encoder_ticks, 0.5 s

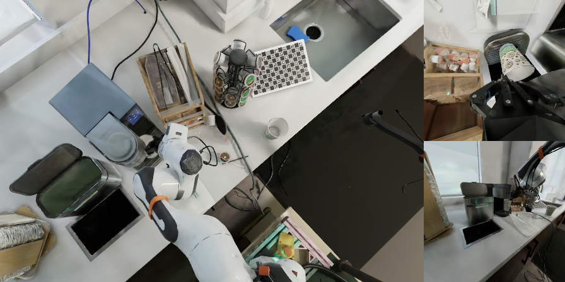R joints 33 14 -34 -121 53 164 -37, 690 -32 176, 58 10 -81, 10 97 20, 2. Camera 395 -52 1188, 14 -13 -98, -66 -75 1
2418,2207,1657,668,2653,3911,1629,2

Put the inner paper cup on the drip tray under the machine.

2403,2229,1671,678,2694,3923,1586,15
